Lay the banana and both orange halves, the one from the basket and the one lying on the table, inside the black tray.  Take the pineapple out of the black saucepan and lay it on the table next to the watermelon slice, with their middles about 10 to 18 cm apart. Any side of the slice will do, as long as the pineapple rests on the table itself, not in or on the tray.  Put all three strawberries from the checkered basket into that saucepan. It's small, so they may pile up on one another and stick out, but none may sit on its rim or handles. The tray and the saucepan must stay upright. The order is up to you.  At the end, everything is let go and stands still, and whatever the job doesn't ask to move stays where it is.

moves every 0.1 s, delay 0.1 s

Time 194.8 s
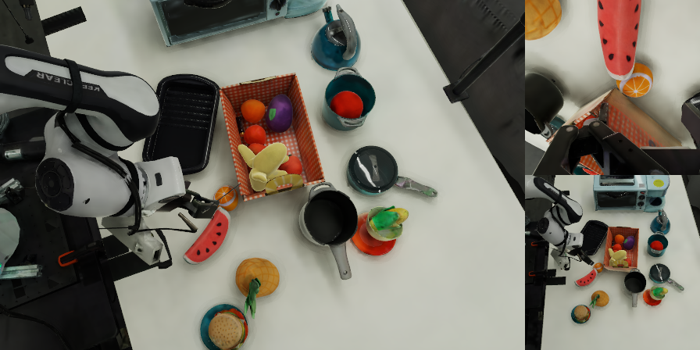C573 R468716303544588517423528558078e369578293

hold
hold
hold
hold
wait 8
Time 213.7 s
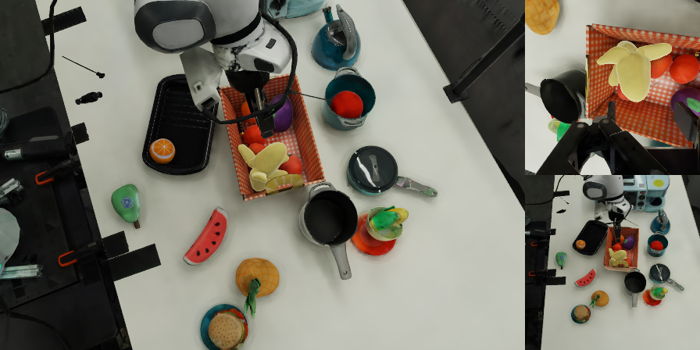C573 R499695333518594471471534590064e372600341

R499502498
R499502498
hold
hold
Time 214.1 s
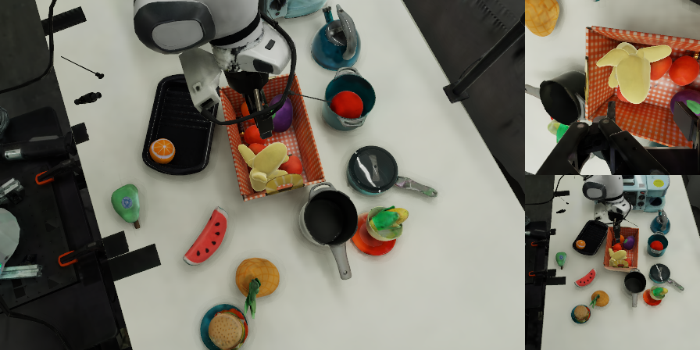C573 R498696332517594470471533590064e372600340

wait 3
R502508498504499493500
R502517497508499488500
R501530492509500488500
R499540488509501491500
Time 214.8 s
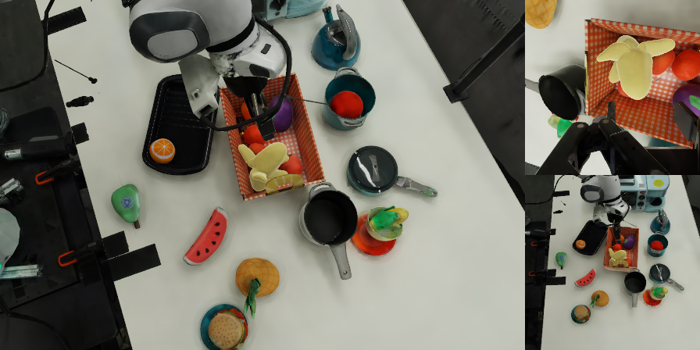C573 R499699331526593474472533590064e371599340

R504545486506501494500
R511546486504501497500
R513534488503501498500
R517530488
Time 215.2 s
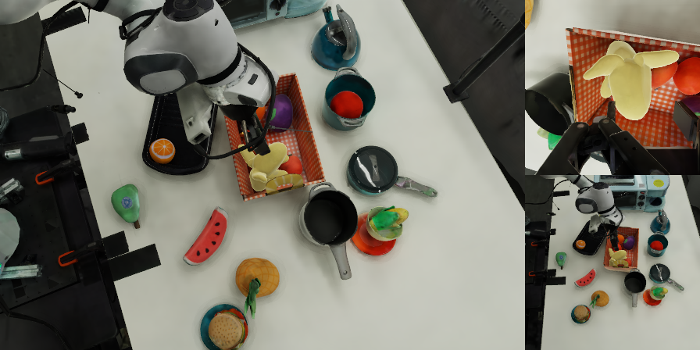C573 R498711329529593479473529592064e373600339

R519530488
R519533488
R520535488
R520530488498501498500
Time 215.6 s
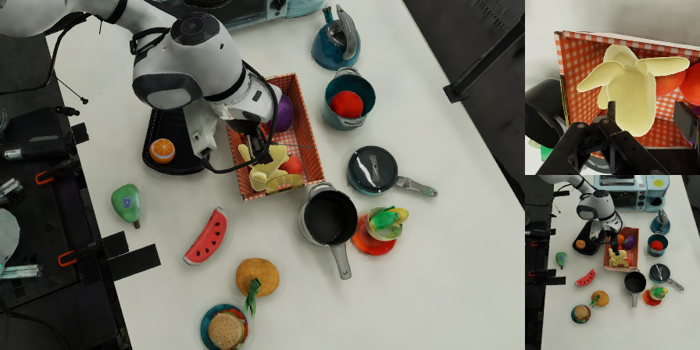C573 R500718327529594481473527592064e378602339

R519523490498501498500
R516516492e515517506
R514511493
R512509494
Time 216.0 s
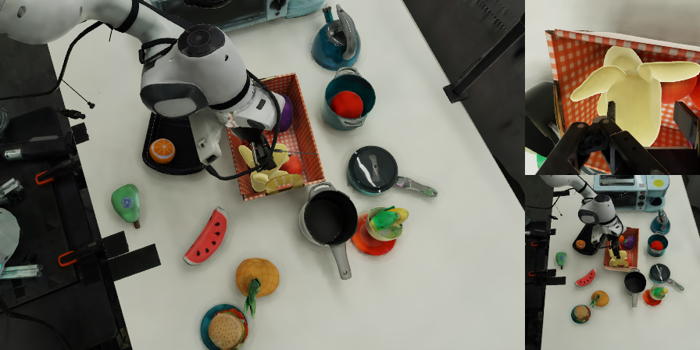C573 R502723326530594481473528592064e381605340

R511508493
R511508493
R510508493
R508507495
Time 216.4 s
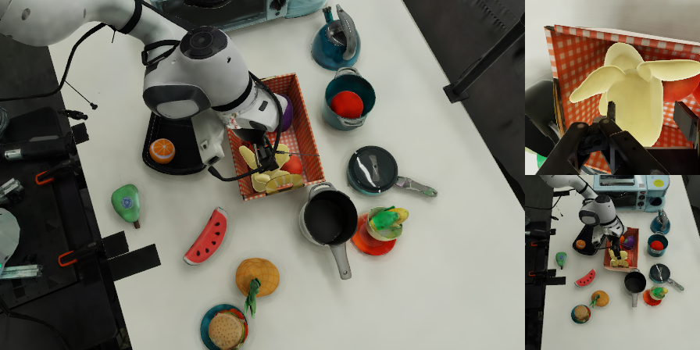C573 R503724326530593480473528592064e382605340

R504505498
R502502500
R500499502500500500460
R499497501500500500460
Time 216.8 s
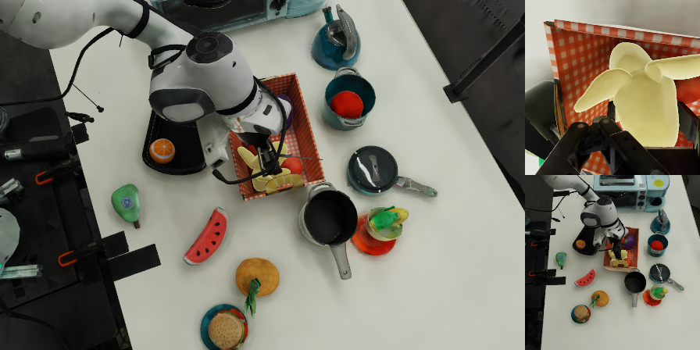C573 R505726324530593479474529592062e384608341

R498497501501500500460
R497497500501501500460
R497497500500501500460
R497497500500500501460
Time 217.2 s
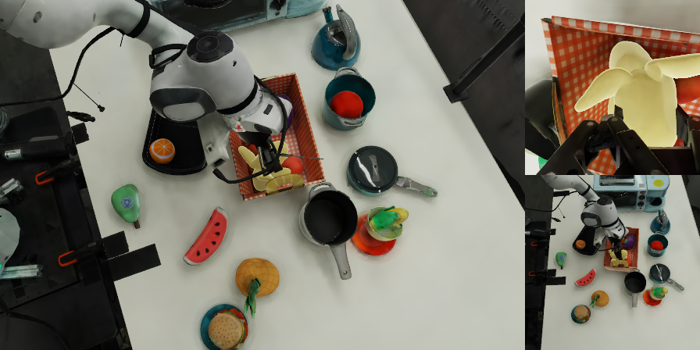C573 R505726325531593479475529592051e384608341

R497498500
R497498500
R497499500
R497499500
R495496501
R494492502
R495479506
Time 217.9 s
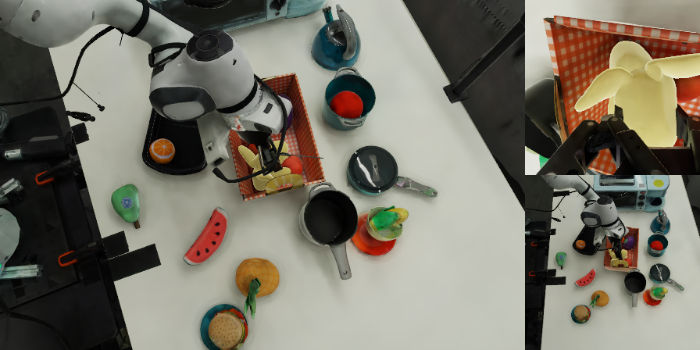C573 R505725325530593479474530592050e383608341

R495468510
R495454513
R495444515
R495441515
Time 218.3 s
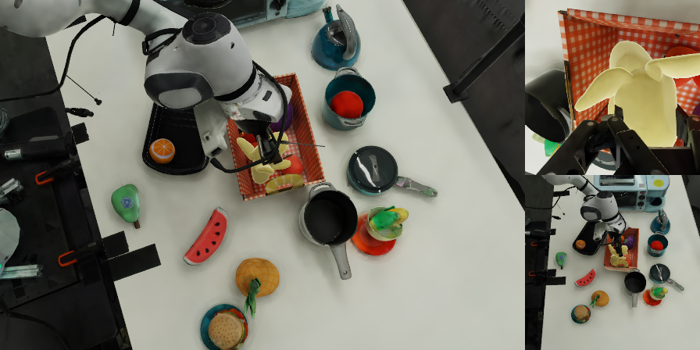C573 R505716327531593478474530592050e379605341

R495440514
R496449511
R497457509e489479481
R499473506e495485485
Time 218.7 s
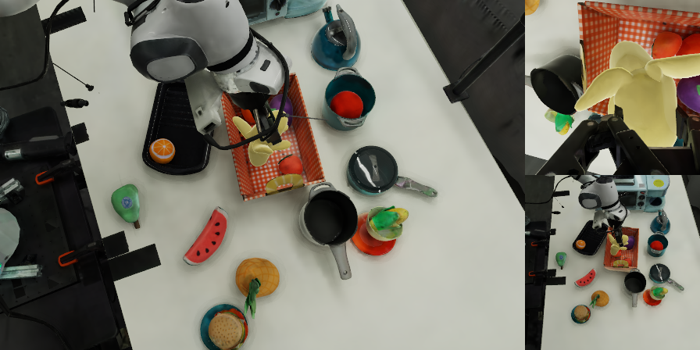C573 R504699331530593479473529592050e373599338

R500486503
R500493501
R501497501
R501498501
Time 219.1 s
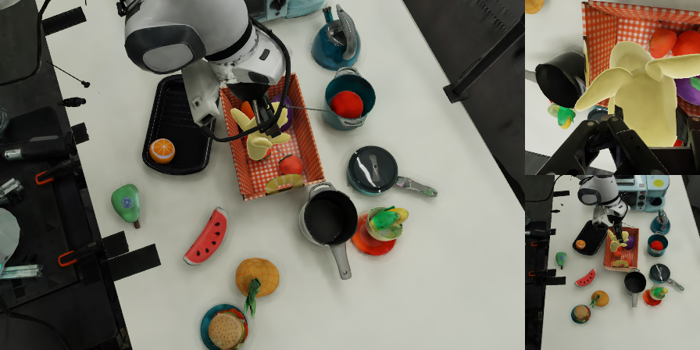C573 R503694332530593480473528592050e371596335

R501497501
R501498502
R501498502
R501499503
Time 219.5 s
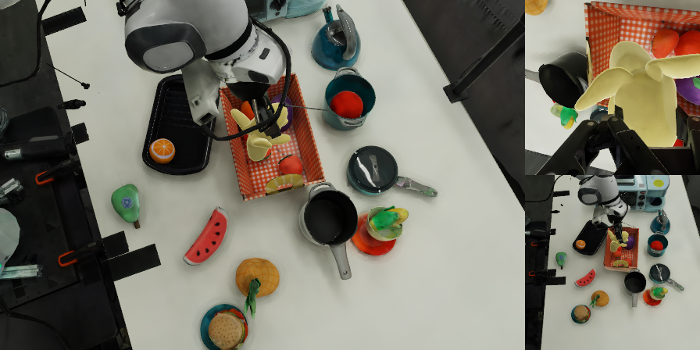C573 R503694332530593478474530592050e371596335

R501499502
hold
hold
hold
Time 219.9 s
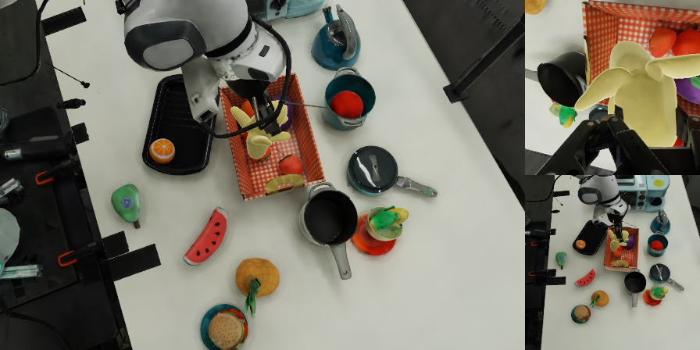C573 R503694333530593479474529592050e371595335

hold
hold
hold
hold
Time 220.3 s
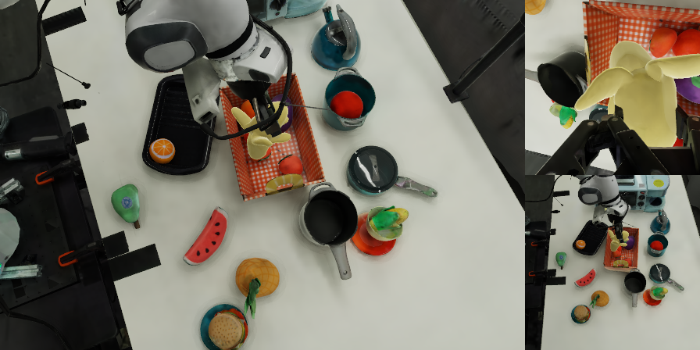C573 R504694332530593479474529592050e372595335

hold
R489502505499497502490
R479504510499493505490
R467505518498489509490
R459506525498486511490
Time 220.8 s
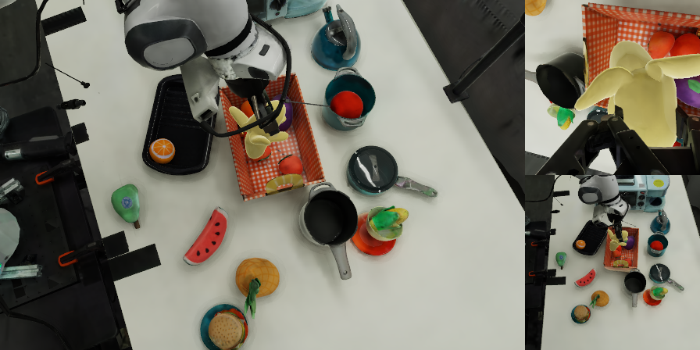C573 R501694334528594479471529591050e371595334

R460506523498486511490
R459507524498485511490
R458509523498484512490
R461509520499486511490
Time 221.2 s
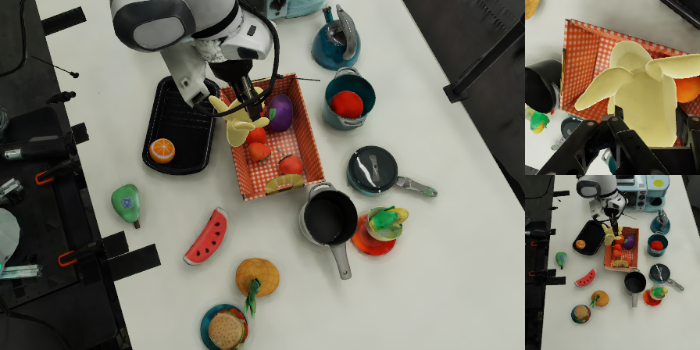C573 R491695342520596479456528586050e368592333

R460511520499485512490
R458513521498485512490
R462513519498486511490
R461515520498485511490e496494493
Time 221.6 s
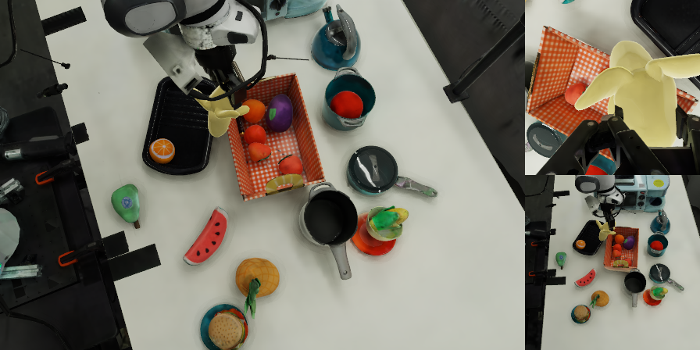C573 R480698350510597479440523577050e366590331

R460517521498485512490e497496495
R463516518498486511490
R463519517498486512490
R464522516497485512490
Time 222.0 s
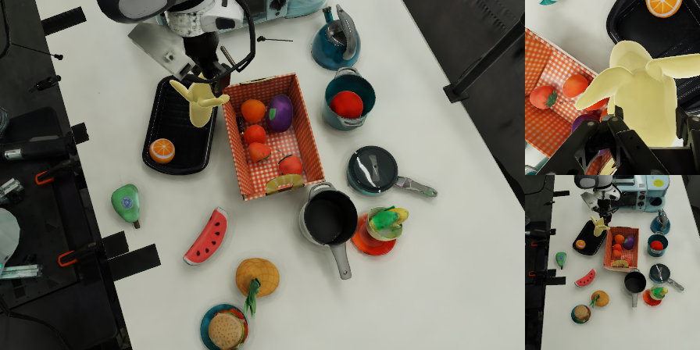C573 R469702357503597477428518567050e365590331

R468521514498487511490
R470526515497486512490
R471530515497486512490
R476531513497487511490
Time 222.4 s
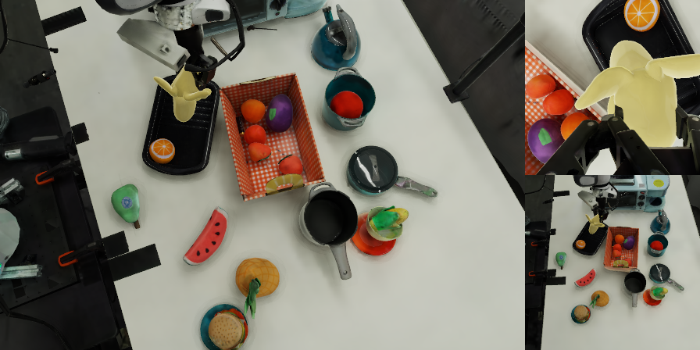C573 R458708363495597475417510555050e365591332

R482539510497487511490
R487544508497487512490
R491545506496488511490
R497544502496492508490
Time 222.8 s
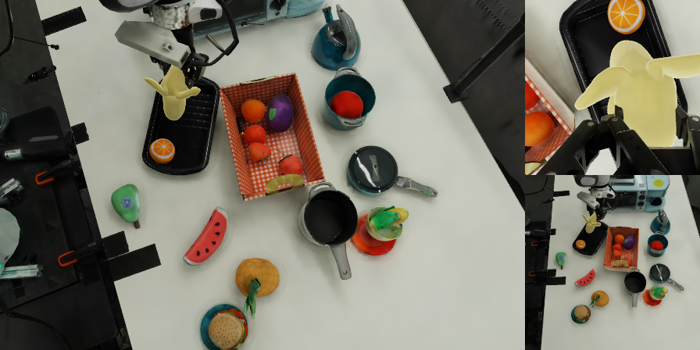C573 R452714366489595472411502545050e366593335

R501540501497495506490e513526524
R502536500498497504490e512522520
R503531500499498503490
R503525499
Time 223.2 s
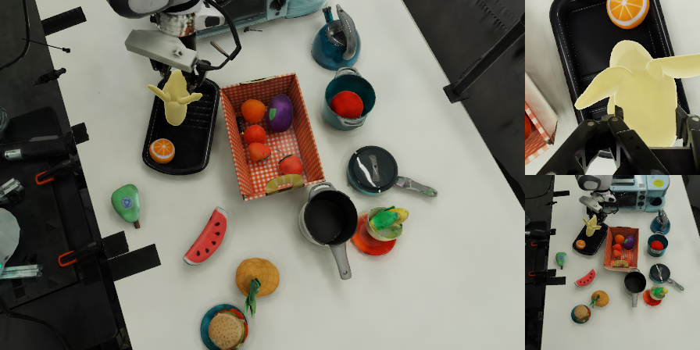C573 R451723367485594469408498539050e370598339

R503523500
R503523500
R503524500
R503525499
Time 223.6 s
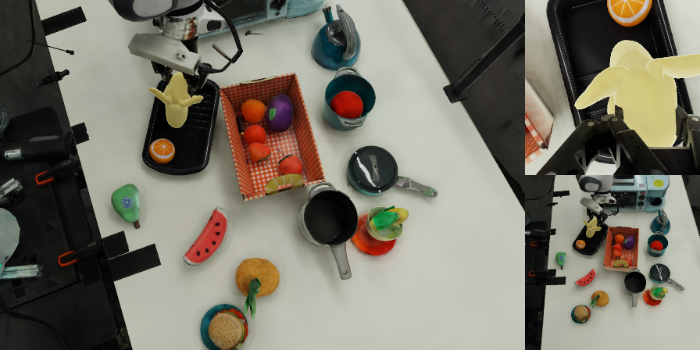C573 R451726367484593468408497538050e371600341

R504523499
R504522499
R504521499
R504519500501500500520
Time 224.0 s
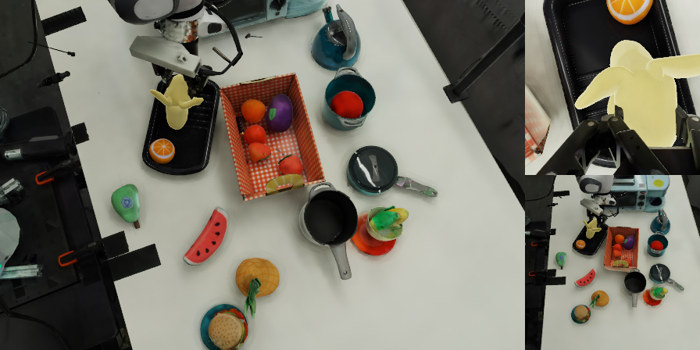C573 R451728367484593468408497538050e371601341

R504518499501500500520
R504517499501500500520
R504516499501500500513
R504516499
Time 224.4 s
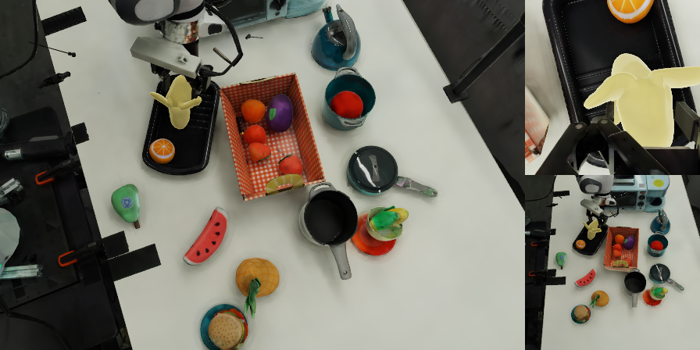C573 R451728367484593468407497538068e372602342

R504515498
R503511498
R502505499
hold
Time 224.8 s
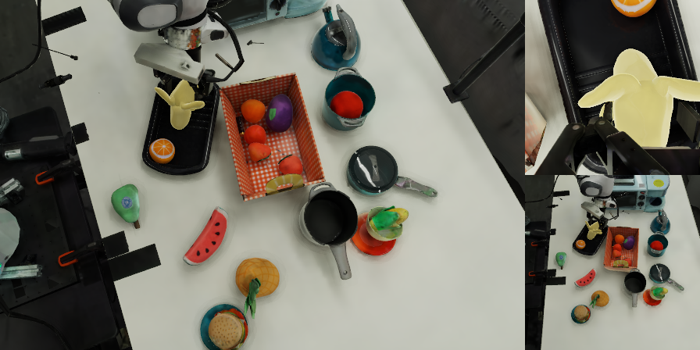C573 R452733366484594469407496538070e372604344

R501496501
R500495500
R499496500
R497497499
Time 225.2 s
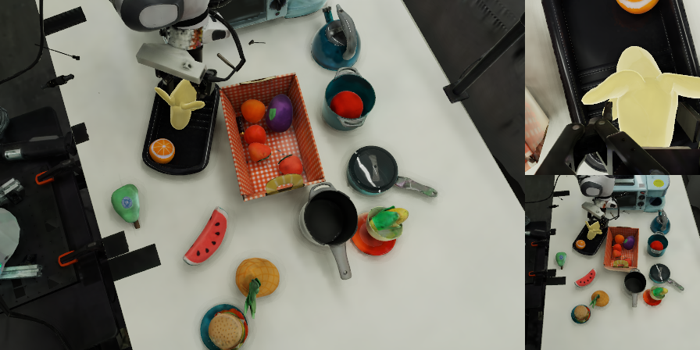C573 R453733367484594469407497538070e372604344

R496498500
R496498500
R496498500
R496498499
R497498499
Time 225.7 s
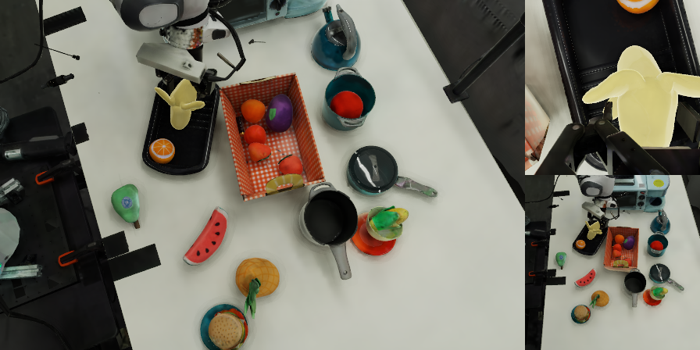C573 R453733367485594469407497537070e372604344

R497499498
R497499498
R497499499
R498499499
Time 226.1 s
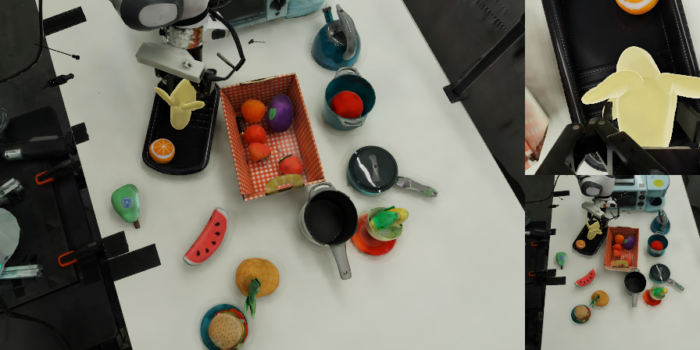C573 R452732367484594469407497537070e372604344

R498499499
hold
hold
hold
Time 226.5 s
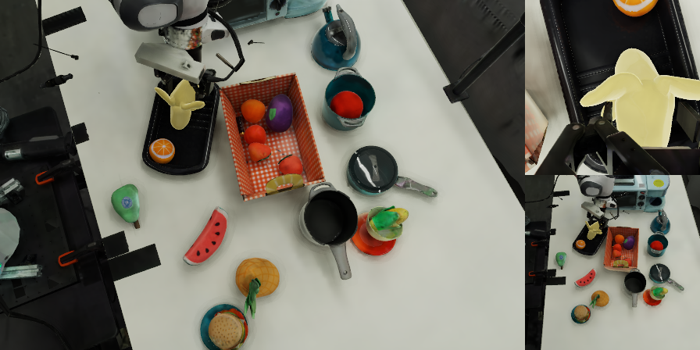C573 R452732366484594469407496538070e372604344

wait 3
R501489500
R502477500
R504462503500502498500
R507450506500505496500
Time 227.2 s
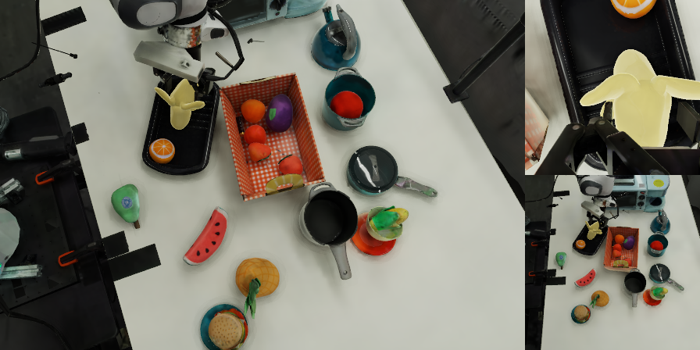C573 R452730367484594470408496538070e371602343

R520449500500511491500
R531452493500516487500
R539464483500519486500
R542474476500519485500
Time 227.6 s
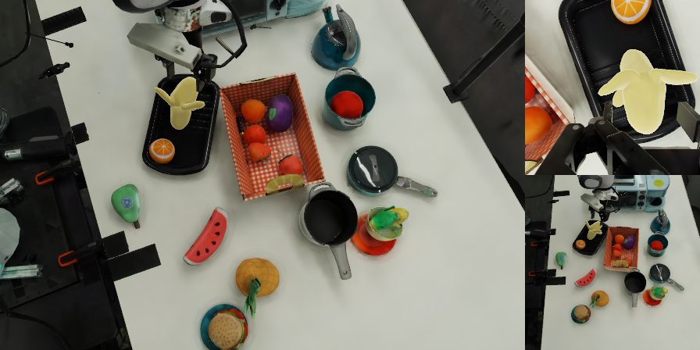C573 R458714366488596474414503550070e369597338

R535485479499515487500e505494490
R535491479499515487500e505496492
R536494478500516486500
R532495481500513487500
